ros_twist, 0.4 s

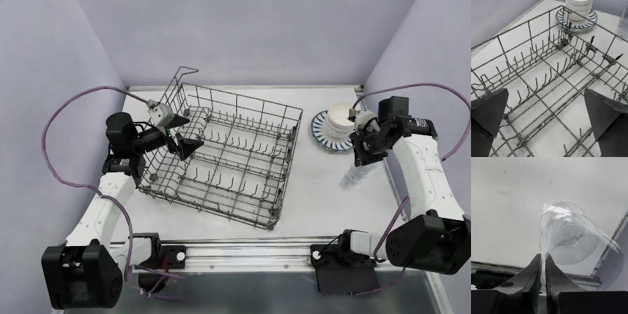R 255 -348 186, 35 3 -94, 26 -96 6, 6. L 314 168 277, 52 -85 -8, -85 -52 -1, 88. Camera -111 43 856, 50 0 -87, -1 -100 0

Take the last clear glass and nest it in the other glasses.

right_twist: {linear: {x: -0.001, y: 0.003, z: 0.002}, angular: {x: 0.02, y: 0.01, z: 0.01}}
right_gripper: {position: 0.026}
left_twist: {linear: {x: 0.000, y: 0.000, z: 0.000}, angular: {x: 0.00, y: 0.00, z: 0.00}}
left_gripper: {position: 0.088}
